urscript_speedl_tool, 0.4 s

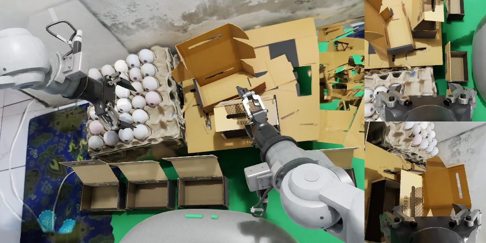R -82 684 293, -40 49 78, -1 -85 53, 96. L -337 645 302, 27 96 4, 4 3 -100, 96. Camera 1006, -30 89 35, 95 32 0

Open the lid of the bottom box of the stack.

speedl(in_tool([-0.005, 0.116, 0.011, 0.30, 0.00, 0.13]), a=5) # right
rq_move(0) # right
speedl(in_tool([0.000, 0.000, 0.000, 0.00, 0.00, 0.00]), a=5) # left
rq_move(0) # left
